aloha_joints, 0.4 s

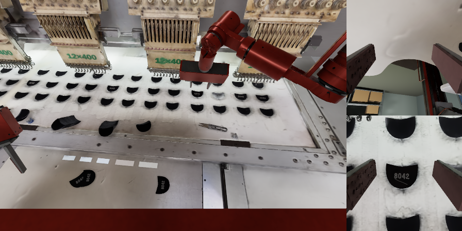R joints -6 100 17 -39 49 80 56, 662 -113 57, 48 -6 -88, -13 -99 0, 67. L joints -44 24 48 -112 -130 93 -62, 271 461 80, -46 -22 -86, 44 -90 0, 67. Torso joints 590. Base. Head 0 52. Camera 113 1 534, 62 0 -78, 0 -100 0
[-0.770, 0.421, 0.831, -1.959, -2.275, 1.615, -1.083, 0.72, -0.099, 1.749, 0.298, -0.688, 0.851, 1.402, 0.975, 0.71, 0.590, 0.000, 0.000, 0.000, -0.001, 0.900]

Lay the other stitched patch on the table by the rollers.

[-0.770, 0.421, 0.831, -1.959, -2.275, 1.615, -1.083, 0.71, -0.136, 1.803, 0.297, -0.536, 0.827, 1.315, 0.942, 0.71, 0.590, 0.000, 0.000, -0.001, 0.000, 0.900]
